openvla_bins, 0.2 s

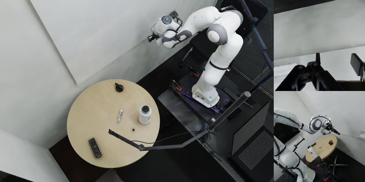R 133 -422 1642, -18 12 98, -88 42 -22, 57. Camera 1582, 0 -46 -89

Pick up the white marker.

104 165 118 133 127 86 167
